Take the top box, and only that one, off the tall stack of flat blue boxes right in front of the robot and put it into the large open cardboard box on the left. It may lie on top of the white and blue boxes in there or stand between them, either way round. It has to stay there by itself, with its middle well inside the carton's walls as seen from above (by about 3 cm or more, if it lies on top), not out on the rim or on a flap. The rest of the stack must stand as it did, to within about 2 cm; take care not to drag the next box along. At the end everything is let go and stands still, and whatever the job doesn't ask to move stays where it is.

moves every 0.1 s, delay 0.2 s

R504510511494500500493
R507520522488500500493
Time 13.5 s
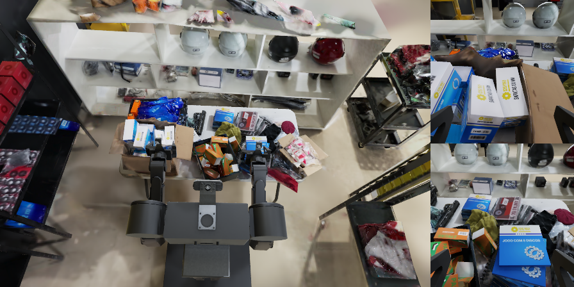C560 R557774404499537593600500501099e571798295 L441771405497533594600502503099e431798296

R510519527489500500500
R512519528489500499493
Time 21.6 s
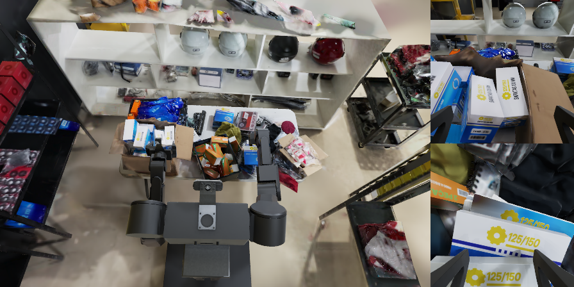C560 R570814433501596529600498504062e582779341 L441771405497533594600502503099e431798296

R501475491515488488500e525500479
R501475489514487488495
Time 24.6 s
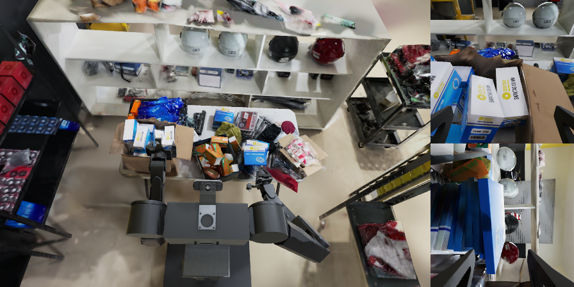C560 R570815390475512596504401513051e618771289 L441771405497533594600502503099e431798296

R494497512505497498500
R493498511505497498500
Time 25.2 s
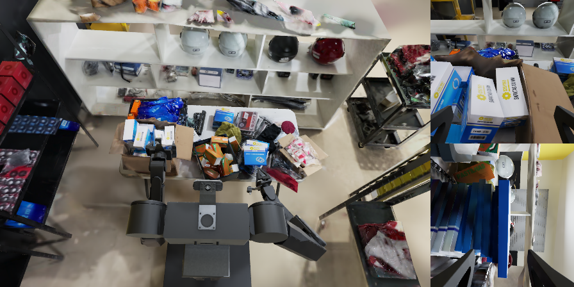C560 R570820390471509595498400509051e616773291 L441771405497533594600502503099e431798296

R491489511504499501500
R491488512504499501500
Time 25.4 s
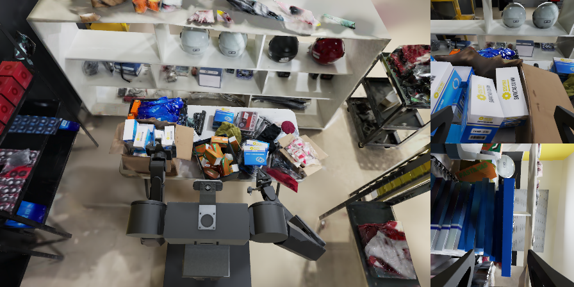C560 R570821390471509595498400509051e616773291 L441771405497533594600502503099e431798296

R491487512504499501500
R493490508503499501500
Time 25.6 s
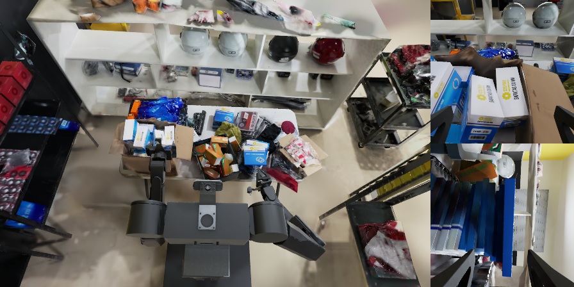C560 R570820391471508595497400508051e616774291 L441771405497533594600502503099e431798296

R495495503
R497497501
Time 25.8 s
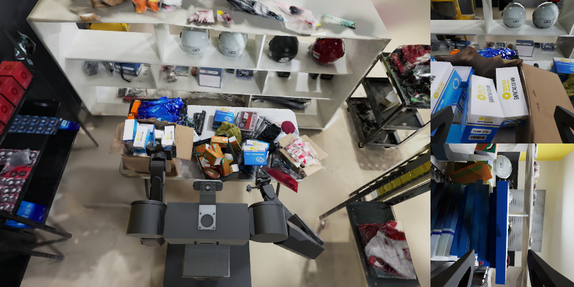C560 R569818393471506595498400506051e615774292 L441771405497533594600502503099e431798296

R497497501
R498497501
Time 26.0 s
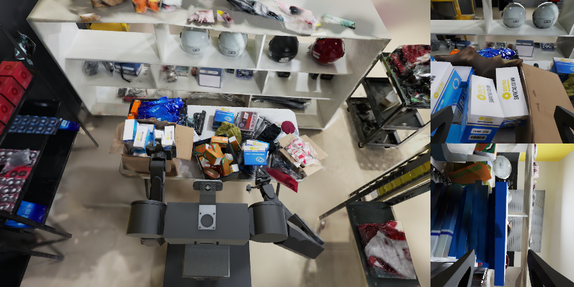C560 R569818393470506595498400506051e615774292 L441771405497533594600502503099e431798296

R498498501
R499498501
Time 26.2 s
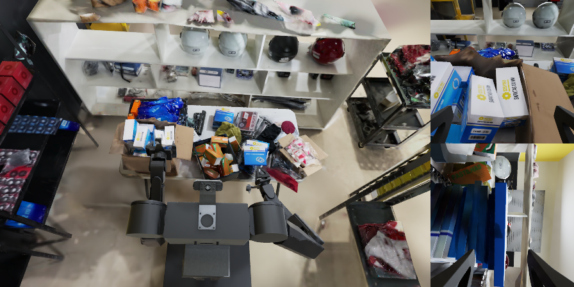C560 R569818393470506595498400506051e615774292 L441771405497533594600502503099e431798296

hold
hold
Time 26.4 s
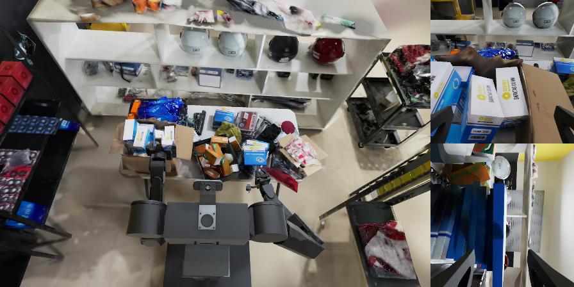C560 R568818393470506595498400505051e615774292 L441771405497533594600502503099e431798296

hold
hold
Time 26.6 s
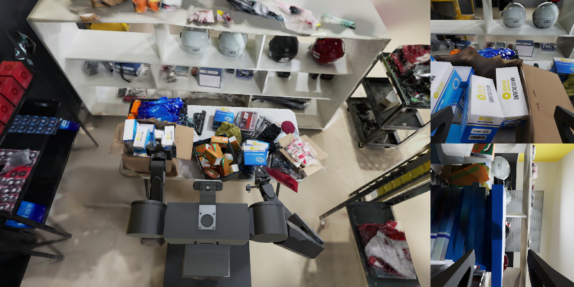C560 R568818393470505595498400505051e615774293 L441771405497533594600502503099e431798296

R497500510
R495501518
R495500521
R500505511
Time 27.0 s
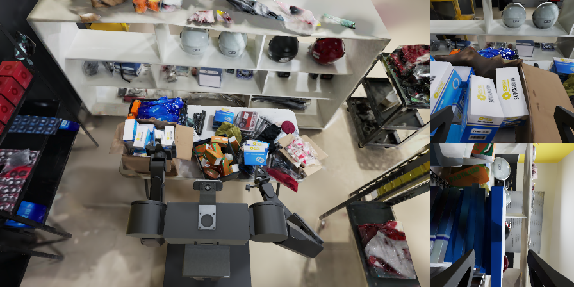C560 R566816396469504595499400504051e614775295 L441771405497533594600502503099e431798296

R502508507
R501507508
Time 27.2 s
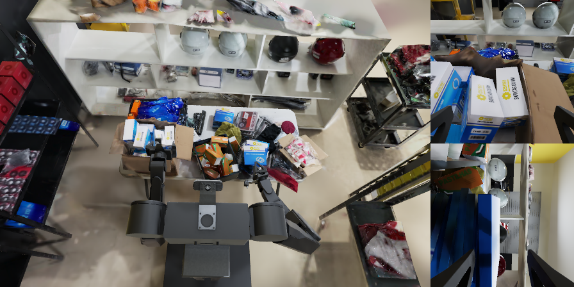C560 R565816400469503595499400503051e613776297 L441771405497533594600502503099e431798296

R500504510
R500503509
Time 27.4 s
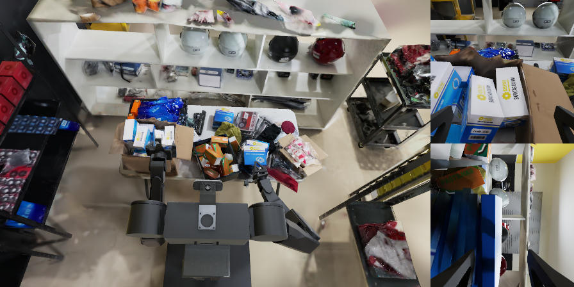C560 R565817401469505595498400504051e612776298 L441771405497533594600502503099e431798296

R502506507
R502506507
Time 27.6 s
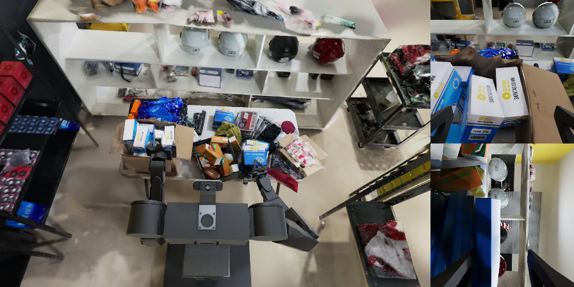C560 R564816403469504595499400504051e612777299 L441771405497533594600502503099e431798296

R501506507
R501506505
